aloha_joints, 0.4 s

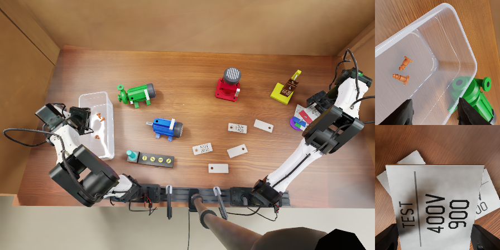R joints -36 135 122 -76 0 20, 368 -522 90, 0 0 -100, -85 -53 0, 63. L joints 48 85 52 -22 28 -33, 302 469 143, 69 7 -73, 70 -32 63, 37. Camera -37 23 930, 36 2 -93, 4 -100 -1
[0.836, 1.488, 0.905, -0.376, 0.485, -0.578, 0.39, -0.626, 2.361, 2.121, -1.331, 0.003, 0.354, 0.67]

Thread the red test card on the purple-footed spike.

[0.836, 1.488, 0.905, -0.376, 0.485, -0.578, 0.40, -0.631, 2.360, 2.103, -1.316, -0.009, 0.349, 0.62]
